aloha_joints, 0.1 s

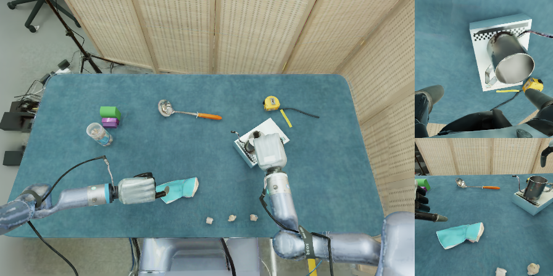R joints 46 -79 18 -116 -30 82 -87, 450 -224 170, 26 -26 -93, 88 46 12, 95, tips -10 75 130, -26 159 134, -26 77 91, -40 74 78, -56 68 70. L joints -51 -78 13 -62 127 74 14, 339 159 89, 28 -11 -95, -9 -99 9, 96, tips 0 70 133, 12 159 139, 25 76 97, 36 77 77, 51 74 68. Camera 221 -25 869, 36 -1 -93, 1 -100 1
[-0.899, -1.362, 0.219, -1.079, 2.220, 1.297, 0.248, 1.00, 0.000, 0.070, 0.133, 0.012, 0.159, 0.139, 0.025, 0.076, 0.097, 0.036, 0.077, 0.077, 0.051, 0.074, 0.068, 0.804, -1.384, 0.323, -2.025, -0.516, 1.439, -1.519, 1.00, -0.010, 0.075, 0.130, -0.026, 0.159, 0.134, -0.026, 0.077, 0.091, -0.040, 0.074, 0.078, -0.056, 0.068, 0.070]

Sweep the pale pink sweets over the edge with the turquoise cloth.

[-1.024, -1.405, 0.244, -1.014, 2.286, 1.276, 0.206, 1.00, 0.000, 0.070, 0.133, 0.012, 0.159, 0.139, 0.025, 0.076, 0.097, 0.036, 0.077, 0.077, 0.051, 0.074, 0.068, 0.880, -1.408, 0.351, -1.995, -0.443, 1.441, -1.575, 1.00, -0.010, 0.075, 0.130, -0.026, 0.159, 0.134, -0.026, 0.077, 0.091, -0.040, 0.074, 0.078, -0.056, 0.068, 0.070]
